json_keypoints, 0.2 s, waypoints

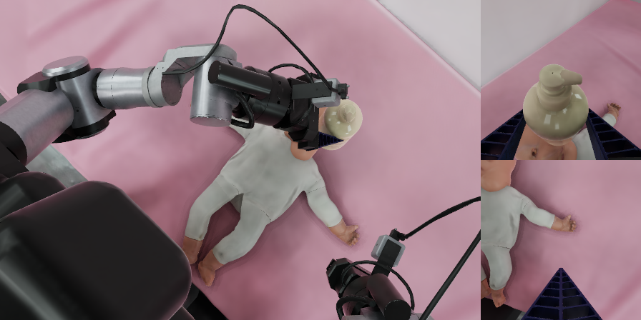R 307 -281 178, 29 21 -93, 24 -96 -14, 0. L 492 -74 247, 54 -66 -53, -77 -64 1, 73. Camera 187 -105 1136, 13 13 -98, 69 -73 0
{"right": {"points": [272.1, -306.4, 290.4, 305.0, -271.6, 179.9, 309.9, -290.8, 177.1]}, "left": {"points": [427.5, 4.7, 310.6, 456.1, -103.9, 247.7, 528.0, -44.5, 247.0]}}

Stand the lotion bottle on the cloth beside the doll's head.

{"right": {"points": [272.0, -306.2, 290.3, 304.9, -271.4, 179.8, 309.7, -290.6, 177.0]}, "left": {"points": [440.5, -48.0, 301.2, 477.0, -147.3, 238.9, 520.1, -117.8, 238.9]}}
